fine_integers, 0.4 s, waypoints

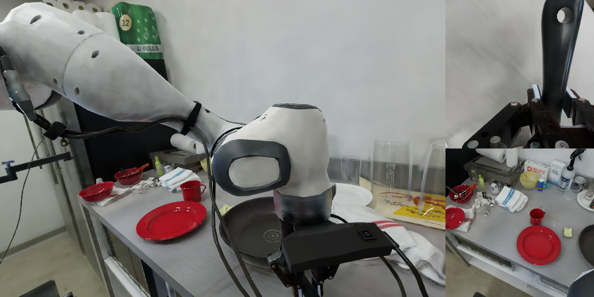R 510 -457 60, 1 -1 -100, -75 66 -1, 25. Camera 199 -615 426, 67 71 -22, 70 -70 -14
51044,-45748,5953,-12870,28622,-198,2503

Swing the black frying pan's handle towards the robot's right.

51248,-45519,5870,-12841,28639,62,13
